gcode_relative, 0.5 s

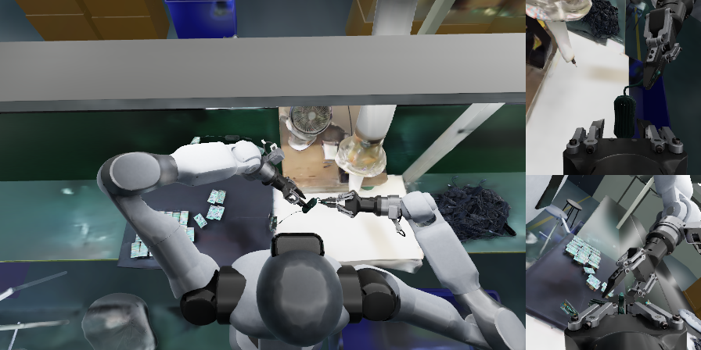R 293 -146 1066, 21 93 -30, 81 0 59, 8. L 312 -98 1019, -28 -71 -65, -89 -5 45, 48. Camera -37 57 1927, 45 0 -89, -2 -100 -1

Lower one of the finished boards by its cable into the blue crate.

T1 G91 G1 X-40.0 Y-61.1 Z7.3 A4.0 B16.3 C-17.5 S0.0
T2 G91 G1 X26.9 Y41.2 Z5.1 A2.0 B-9.1 C-7.1 S48.7
